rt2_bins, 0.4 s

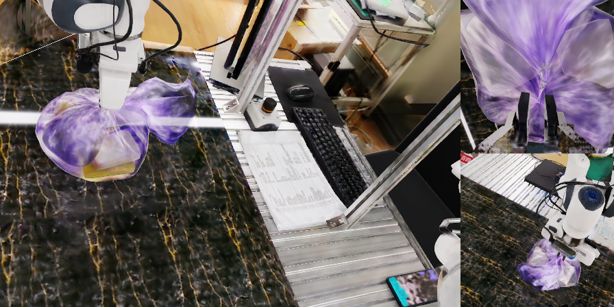R 485 155 131, 0 -1 -100, -10 -100 1, 13. Camera 327 -497 763, 44 57 -69, 90 -29 34

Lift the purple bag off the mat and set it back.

0 128 128 202 128 128 128 255
